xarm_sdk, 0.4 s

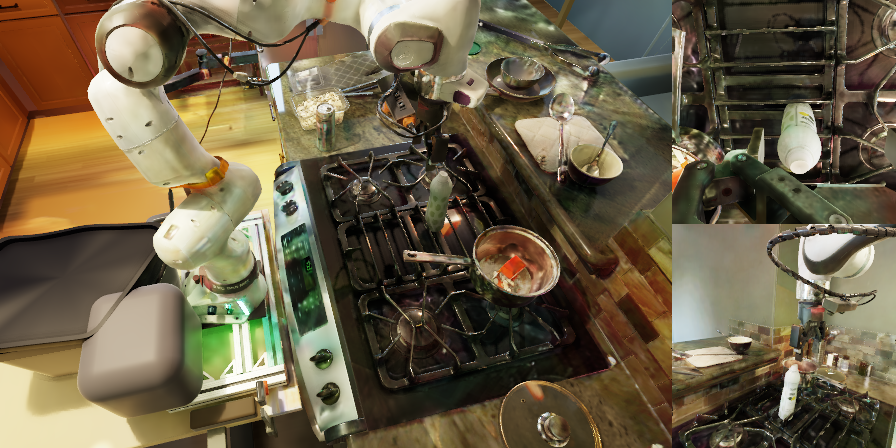R 461 62 484, 0 -5 -100, 1 100 -5, 88. Camera 144 -530 1105, 12 58 -80, 98 -20 0
arm.set_servo_cartesian([461.1, 61.7, 484.4, -176.9, 0.2, 179.3])
arm.set_gripper_position(850)

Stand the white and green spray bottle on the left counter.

arm.set_servo_cartesian([518.6, 56.9, 487.0, -179.9, 3.2, 181.3])
